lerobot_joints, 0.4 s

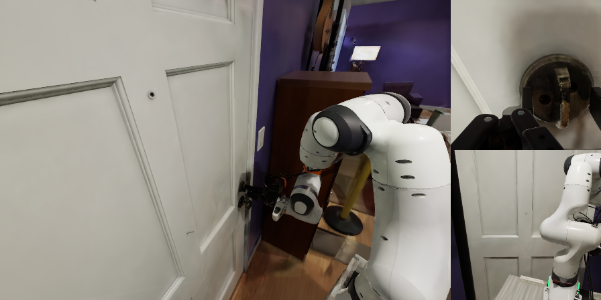R joints -7 23 -13 -152 143 91 32, 556 -39 -71, 95 32 -1, 29 -87 -41, 49. Camera 95 442 549, 68 -53 -51, -63 -77 -4
{"j1.pos": -6.6, "j2.pos": 23.1, "j3.pos": -13.3, "j4.pos": -151.5, "j5.pos": 142.8, "j6.pos": 91.5, "j7.pos": 32.4, "grip.pos": 56}

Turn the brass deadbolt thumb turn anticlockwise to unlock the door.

{"j1.pos": -6.6, "j2.pos": 23.1, "j3.pos": -13.3, "j4.pos": -151.5, "j5.pos": 142.8, "j6.pos": 91.5, "j7.pos": 32.4, "grip.pos": 6}
